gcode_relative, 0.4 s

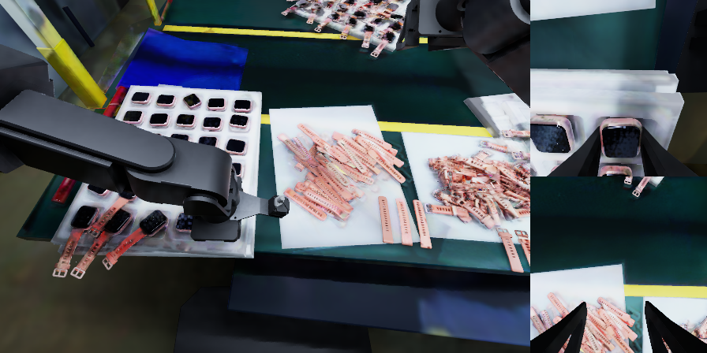R 643 -253 217, 54 -3 -84, -4 -100 1, 56. L 361 95 49, 0 -1 -100, -100 3 0, 36. Base. Camera 219 26 464, 51 0 -86, 0 -100 0

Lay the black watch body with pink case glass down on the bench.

T1 G91 G1 X-1.6 Y12.9 Z-2.1 A6.8 B1.6 C1.6 S63.0
T2 G91 G1 X1.9 Y-1.4 Z9.7 A0.0 B0.8 C0.2 S24.9
M100 (base) 0.0 0.0 0.1
